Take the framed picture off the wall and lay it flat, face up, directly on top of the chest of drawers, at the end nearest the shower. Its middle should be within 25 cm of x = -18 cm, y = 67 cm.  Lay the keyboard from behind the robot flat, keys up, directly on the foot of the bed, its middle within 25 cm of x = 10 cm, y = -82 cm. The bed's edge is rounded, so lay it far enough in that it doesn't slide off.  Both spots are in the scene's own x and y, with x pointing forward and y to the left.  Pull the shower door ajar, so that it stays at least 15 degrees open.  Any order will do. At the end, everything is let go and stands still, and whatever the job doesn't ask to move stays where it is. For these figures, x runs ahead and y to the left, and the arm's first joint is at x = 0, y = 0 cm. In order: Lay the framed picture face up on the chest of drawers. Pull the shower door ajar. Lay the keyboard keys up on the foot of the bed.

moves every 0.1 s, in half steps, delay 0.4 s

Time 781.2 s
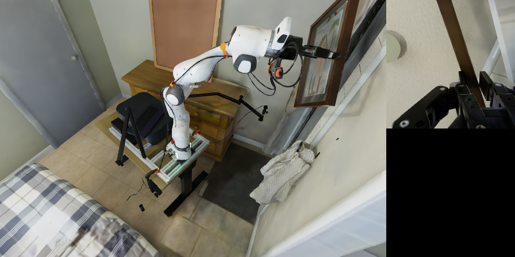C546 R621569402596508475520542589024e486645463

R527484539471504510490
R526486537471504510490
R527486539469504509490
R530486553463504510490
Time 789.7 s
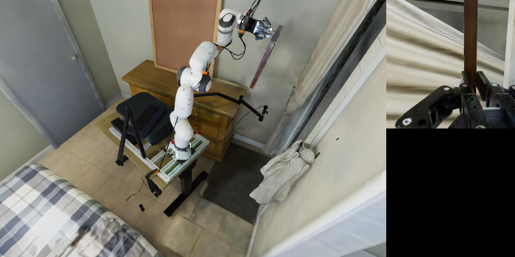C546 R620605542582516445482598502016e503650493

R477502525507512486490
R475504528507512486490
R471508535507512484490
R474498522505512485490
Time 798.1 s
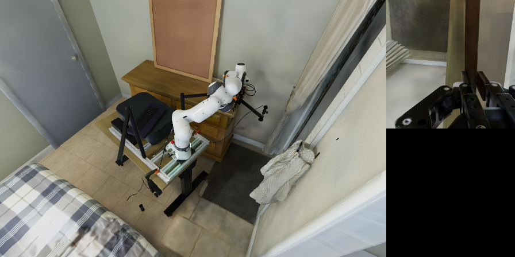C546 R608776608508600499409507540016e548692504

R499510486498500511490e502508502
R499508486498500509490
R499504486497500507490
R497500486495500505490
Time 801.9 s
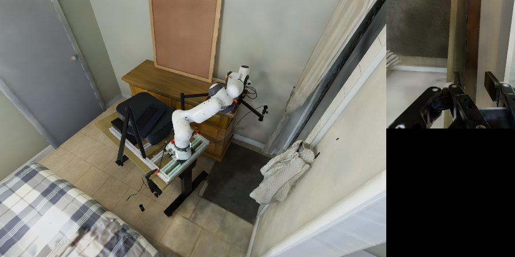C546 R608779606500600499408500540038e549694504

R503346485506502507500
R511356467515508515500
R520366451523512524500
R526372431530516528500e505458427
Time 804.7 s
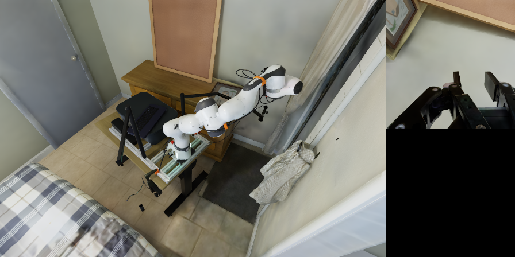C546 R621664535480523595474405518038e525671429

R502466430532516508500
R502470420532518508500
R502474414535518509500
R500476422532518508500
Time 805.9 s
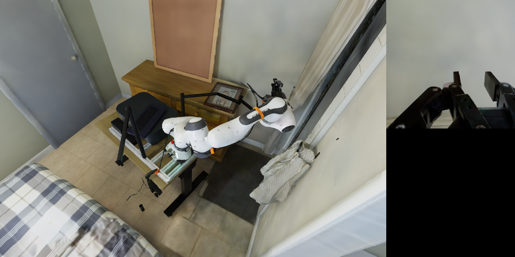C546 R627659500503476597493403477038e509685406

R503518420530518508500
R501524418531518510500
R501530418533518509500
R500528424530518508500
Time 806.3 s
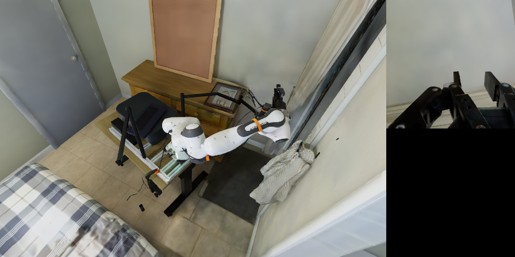C546 R630662488513463592497407463038e505692401

R500536424531518510500
R500540424533518509500
R500538433530518508500
R500544434531518510500
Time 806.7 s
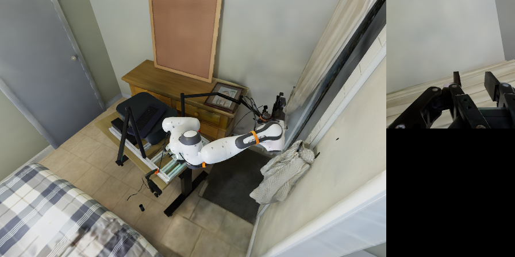C546 R633668477523451584499413450038e501699397

R503548436533518509500e468558482
R501542445530516508500e470544486
R504548450531516510500
R505552456531516510500
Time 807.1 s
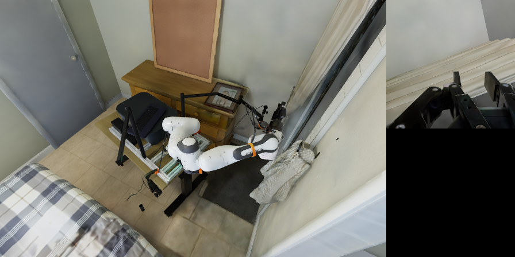C546 R636677467533442574501421438038e498708393

R504548460528514508500
R509554465529516510500e491532496
R514558470531516510500e500528498
R514552479529514510500
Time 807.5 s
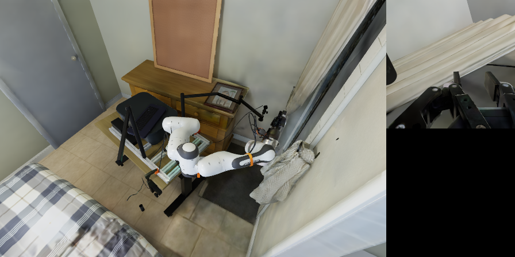C546 R639688461543434562501432427038e496715392

R520552490528514508500
R528550496530514508500e530520506
R530548498530514506500e539514508
R538550504528516508500
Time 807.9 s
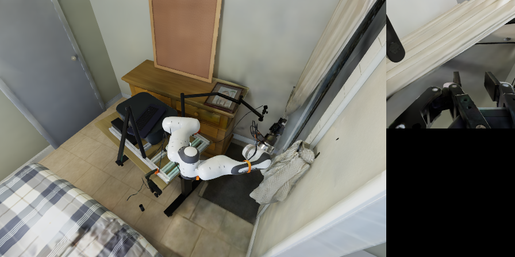C546 R643700457553431549501443418038e497721391

R546550507526516509500
R550546504526516509500e559512518
R557544500528518508500e566508523
R562548501527518511500
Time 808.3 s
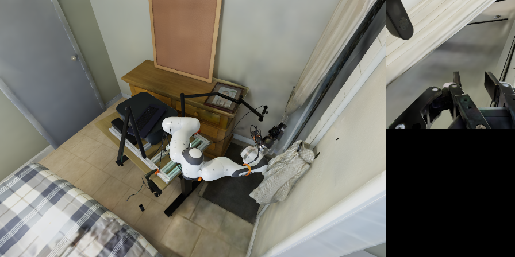C546 R648712459561429535499455411038e502724393

R566546504525518511500
R568542502523518512500e573502534
R571544495525520513500e573498538
R568546494523520513500
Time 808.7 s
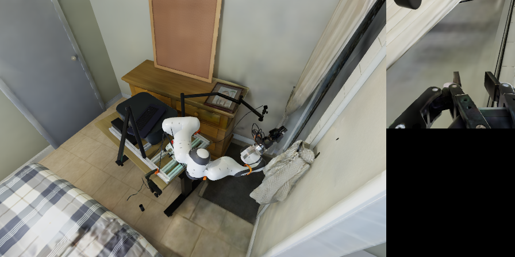C546 R656723461570431521495467406038e511727395

R568544492521520514500
R568544486521520514500e564492542
R563542481523520513500e560488541
R563550477522520516500
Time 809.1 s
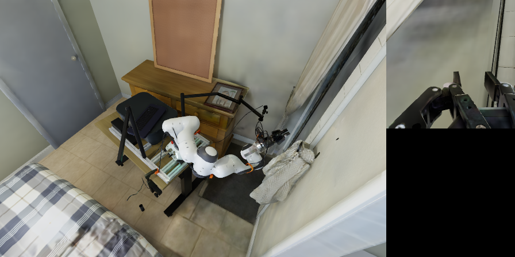C546 R666734463578437506490477403038e521729400

R561548479520518516500
R558542474519518514500e549484541
R551540469519516514500e545480538
R541536473519514510500
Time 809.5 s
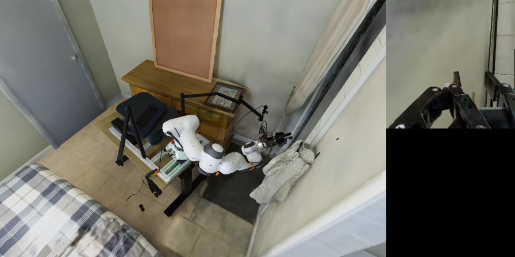C546 R675744462584446492482486403038e529730406

R534524478514510509500
R530512479513508505500e528470527
R524508479511506504500e525468523
R519500486508504500500
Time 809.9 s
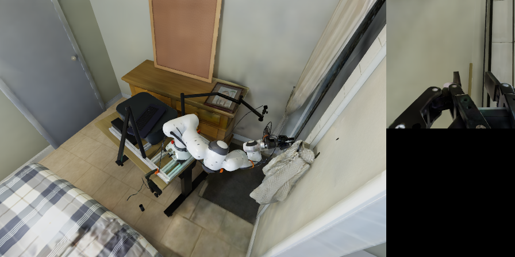C546 R682755459588457480474493404038e535731411

R516492490508502498500
R516488490510500498500
R514488489510500498500
R514490489510500498500e513476514
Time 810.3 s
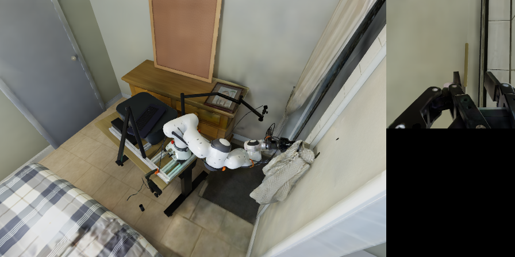C546 R686761457589464473469495405038e539731414

R514492491510500498500e513478514
R513488493509498496500
R509482496509498494500
R507478496507496494500
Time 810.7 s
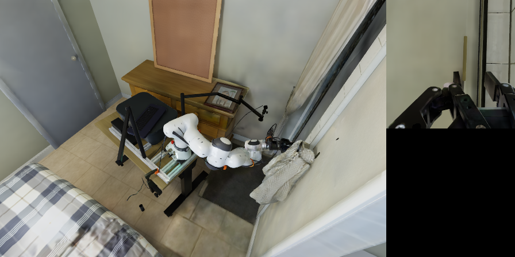C546 R687763456589466470467496406038e540730415

R505476497507496494500
R505476497507496492500
R504476499507496492500
R504478499505496495500
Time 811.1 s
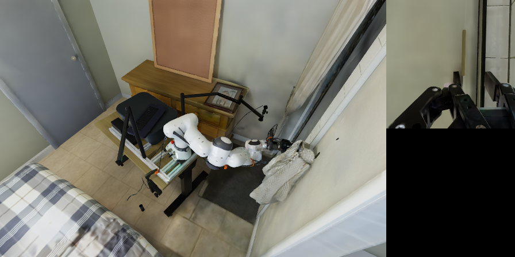C546 R688764455590468469466497406038e541730416

R502484502
R500492502
hold
R498504500
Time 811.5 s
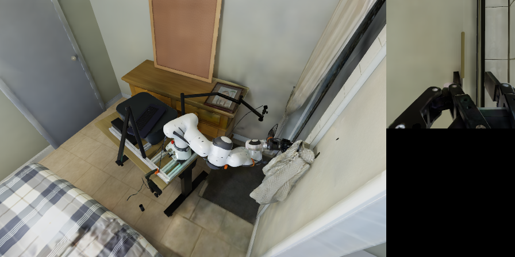C546 R689762455589467469467499406038e541729416

R498506500
R498504500
hold
hold
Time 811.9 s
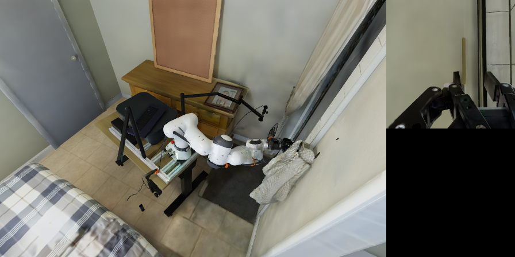C546 R689761455589466470468500405038e542727417

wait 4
R507498496
R517496492
R544486485
R571476477
R589472475
R591472477
R582478481
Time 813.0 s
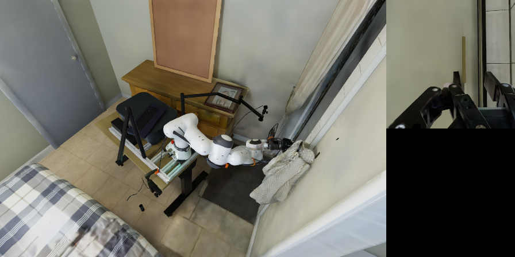C546 R690761454589466470468500405038e542727418

R560488485
R552494485
R546498486
R544500485
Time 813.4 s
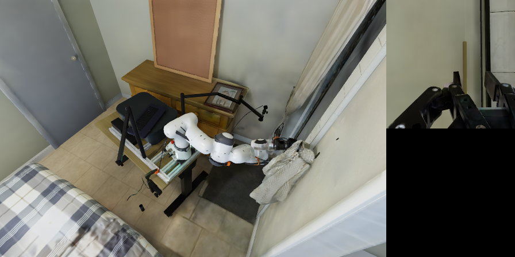C546 R700756451589465469467500406038e545726421

R540502485
R532506487
R528508488
R528508488
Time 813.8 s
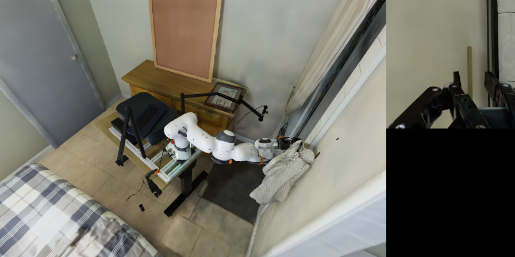C546 R705754450589465470467500405038e548726425

R530510488
R528510488
R526510488
R520514490
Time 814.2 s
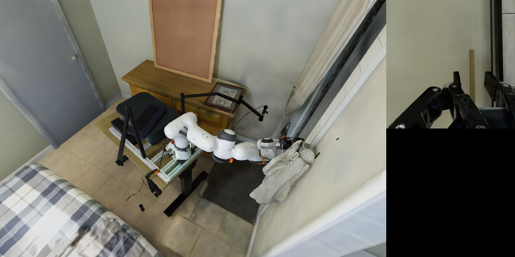C546 R708752449589465470468500405038e550726427

R516516490
R514518491
R512520491
R512520491
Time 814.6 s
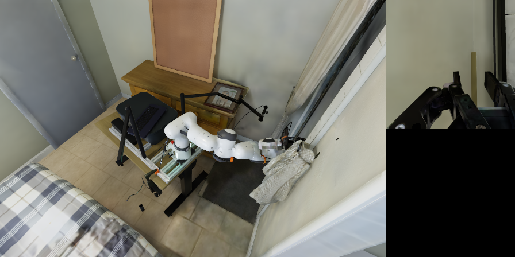C546 R710751449589465470468500405038e550726429

R511516492
R507510494
R504504497
hold
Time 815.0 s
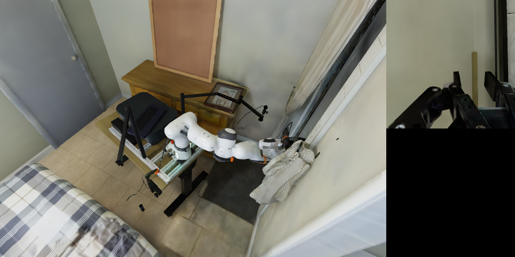C546 R711752448589466470468500405038e551727429

hold
R498496502
hold
hold
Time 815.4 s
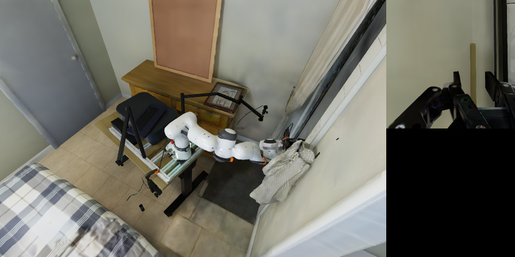C546 R712754448589467470468500405038e551728430

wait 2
R498500500498500498462
R498500500498500498462
R498500498500500500465
R498500492500502500474
R501500494500502500482
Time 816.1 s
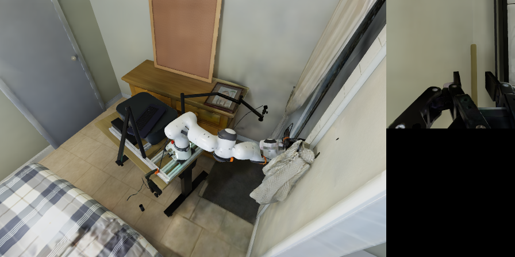C546 R712753448589467470468500405035e551728430

R500496498500502500489
R500496500500502500491
R500496500500502500491
R500496500500502500491
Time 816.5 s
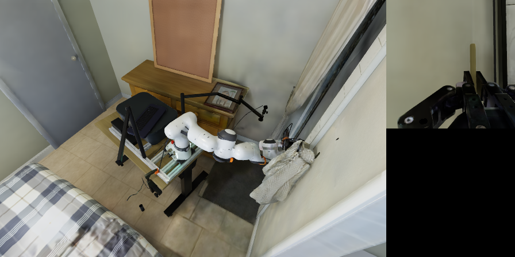C546 R711754448589466470468500405009e551728429

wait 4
R495496503
R489496506
R473496516500504500491
R458496525500506500491
R435496540500508500491
R417496552500510500491
R405496563500510502491
R398496569500508502491
R395496575500508502491e468502456
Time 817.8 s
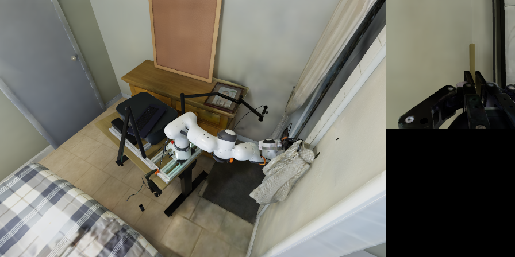C546 R709754449589466469467500406009e550728427

R396496579500506502491e471506461
R399496583500506502491
R401496584500506502490
R424496567
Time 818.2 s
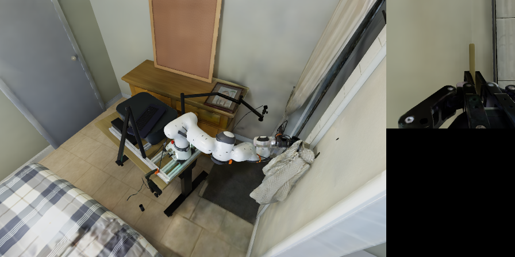C546 R698754455586465463461501408009e547728424

R432496565499502504490
R441496559
R444496557498500502490
R453496551
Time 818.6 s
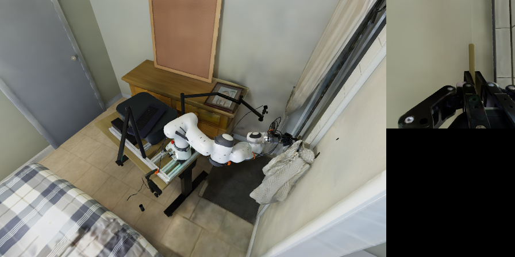C546 R687754464584465459456501410010e545730421

R457496548498500502490
R462496543
R466496540
R467496540
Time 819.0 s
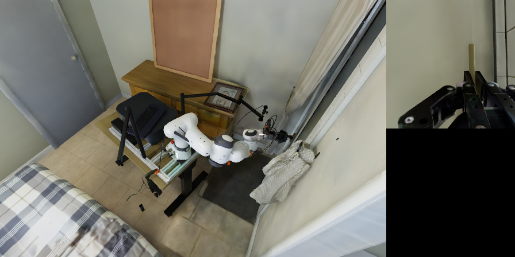C546 R681754469584465457455501411010e545731420

R469496537498500502490
R473496534
R473496534
R473496534
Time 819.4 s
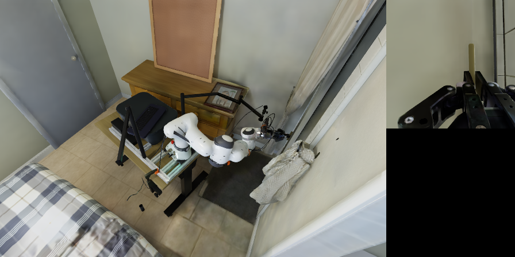C546 R678754472583466457454501411010e545731420

R476496532
R478496529
R481496525
R483496524
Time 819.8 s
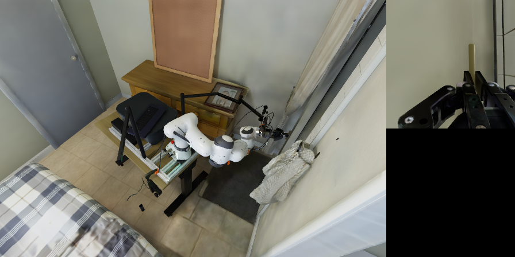C546 R676754474583466456454501411010e545732421

R484496522
R484496522
R486496521
R489496517
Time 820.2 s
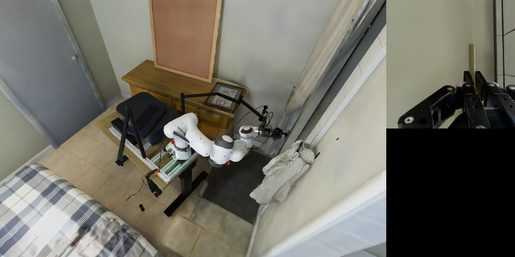C546 R675754474583466456454501411010e545732421

R494496511
R501496504
R504496501
R506496499
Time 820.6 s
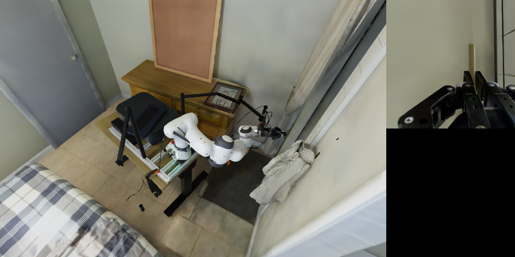C546 R673754477583466456454500411011e545732421

R506496499
R506496499
R506496499
R506496499
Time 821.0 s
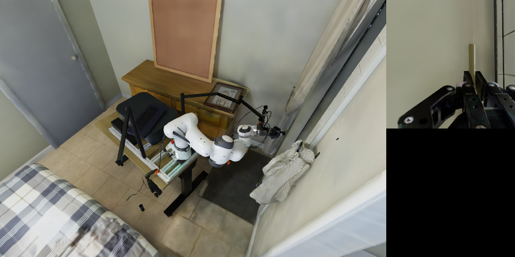C546 R673754477584467456454500411011e545732421

R506496499
R506496499
R506496499
R506496499500500498540
R506496499500500498540
R504496501500500498540
R499504494500502500540
R496510491500504502533
R494514489502504502523
R494514489502504502514
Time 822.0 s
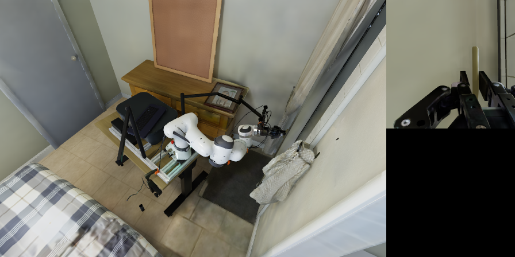C546 R674752478584466458455500411029e545732421

R494514489502504502506
R494510491
R494506491
R494504493
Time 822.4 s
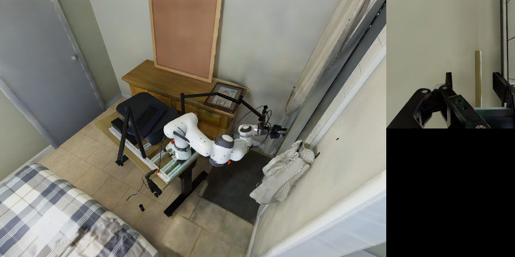C546 R674752478584465458455499411062e545731421

R495502497
R496502499
R496502501
R496502503
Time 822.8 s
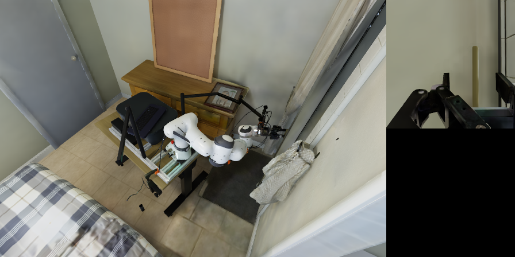C546 R674753477583466457454499411062e545731421

R493504504
R489504506502496500500
R477510507500494500500
R465514507500490498500
R443526494501494494500
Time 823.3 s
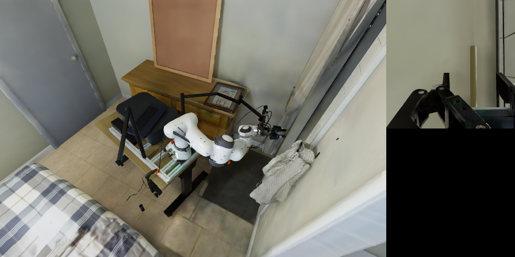C546 R673753477583466456453500412062e545731421

R427534483499496488500
R441524482499498488500e486494482
R438528476499502486500e492496489
R435526475498504482500
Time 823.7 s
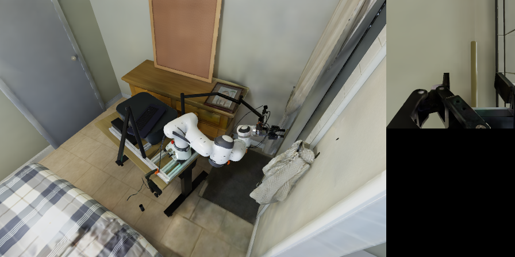C546 R670756479584467458455500411062e544732420

R431526474497506478500
R425532475495506477500
R423534475495504477500e511500514
R422538478495504477500e517500521
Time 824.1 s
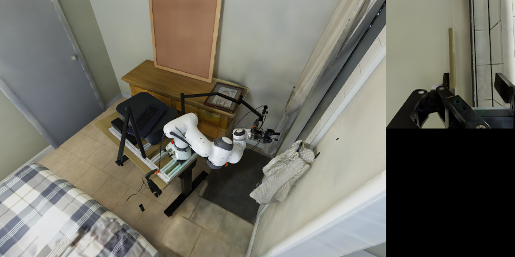C546 R660763474581463455452503412062e542734418

R445522491496500480500
R444514497492496479500
R440510494489494478500
R428518489487494476500e517490521
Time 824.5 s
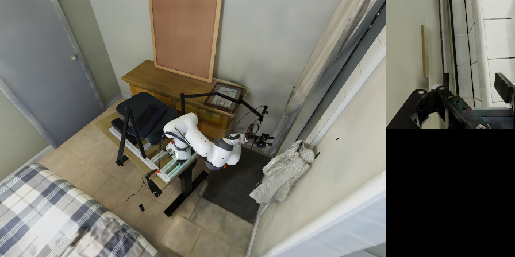C546 R648770468574455450448507415062e542736419

R447514493488494482500e519484523
R444514497486490482500
R441506502484486481500
R430508498481484479500
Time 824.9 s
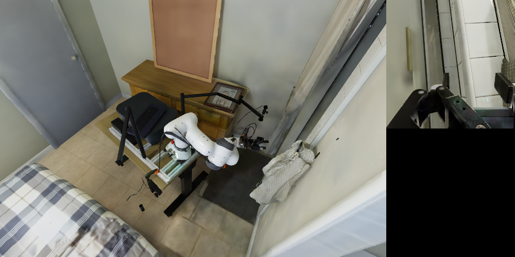C546 R639775465569447450447510416062e544738421

R447506499484486483500e513486516
R444510495483484485500e513482516
R438506499481480486500
R430506498478476484500
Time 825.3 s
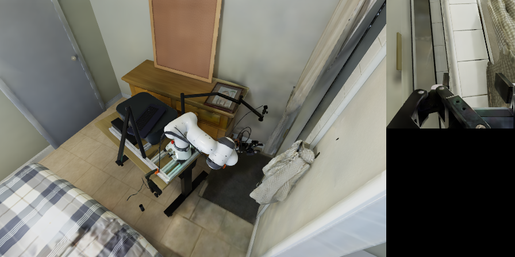C546 R628779463565440454449510414062e545738422

R423508492477474487500
R419510484476472491500
R421508482474470493500
R422502478473470498500
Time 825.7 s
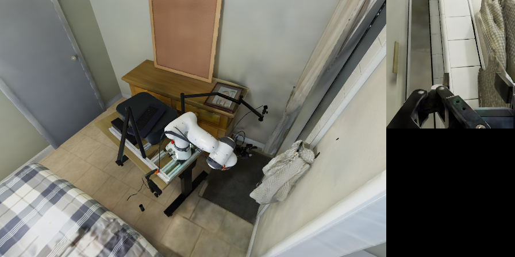C546 R618783460563432462454507411062e545739423

R423498475474470501500
R425494473475468505500
R426488469473470510500
R427486466474472514500
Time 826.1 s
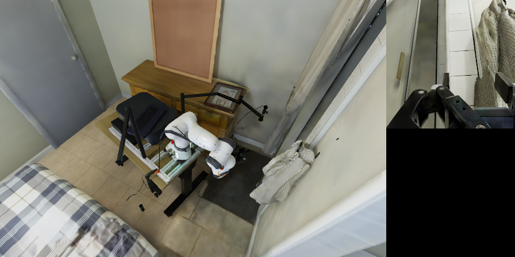C546 R605787454563426477464499407062e545737422

R429484464473472516500
R433480461475476519500
R433476461476478521500
R434476461476480523500
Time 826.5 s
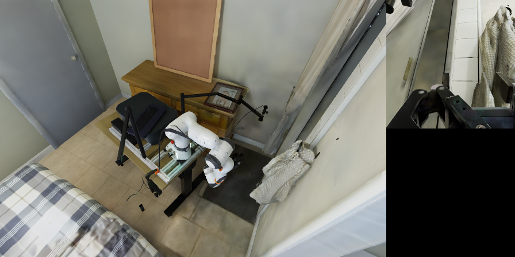C546 R594788448566426492474488404062e543734419

R435474463477484525500
R437474462478486529500
R437476462478488531500e468404482
R459484482485490526500e473422487
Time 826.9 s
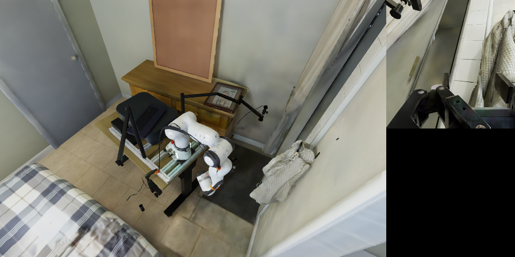C546 R581786437573432509486473405062e540724416

R457484480485494528500
R450484478486496530500
R438484468485498534500
R450486476488498529500
